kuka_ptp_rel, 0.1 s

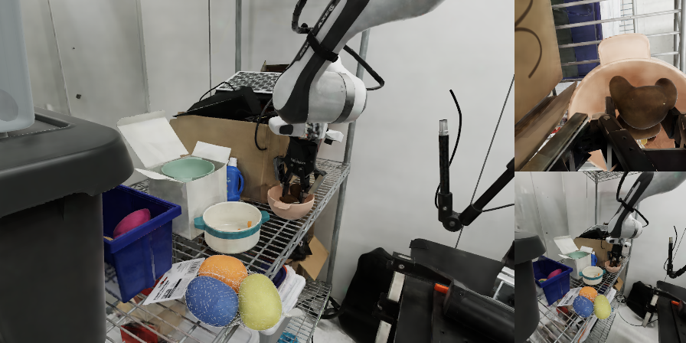R joints -16 51 -8 -95 18 150 -126, 633 -278 43, 11 0 -99, -99 2 -11, 45. Camera 345 349 372, 50 -79 -36, -83 -55 3

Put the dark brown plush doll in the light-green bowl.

PTP_REL {A1 0.13, A2 -0.75, A3 -0.19, A4 -0.18, A5 -0.11, A6 -0.51, A7 0.08}
GRIP(20.3)
